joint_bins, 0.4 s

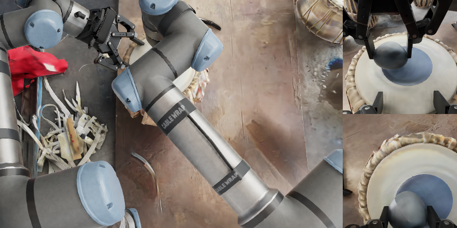R joints -38 -115 -61 -93 88 151, 531 136 326, 5 0 -100, -98 17 -5, 54. L joints -65 -99 -88 -117 49 140, 519 206 299, -10 -78 -62, -98 18 -6, 70. Camera 95 38 1368, 26 5 -97, 17 -98 0

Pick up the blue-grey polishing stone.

128 128 128 128 128 128 40 128 128 128 128 128 128 203
